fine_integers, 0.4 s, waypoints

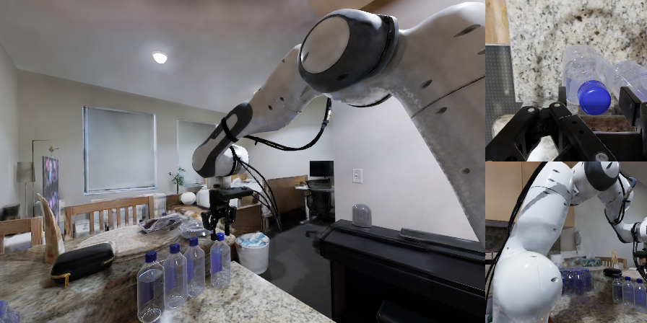R 638 -78 174, -1 0 -100, 4 100 0, 56. Camera 109 326 435, 71 -70 1, -70 -71 -2
63759,-7840,17408,-667,-31333,-6,5596

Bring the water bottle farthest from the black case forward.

63690,-7716,17380,-730,-31331,-52,5625
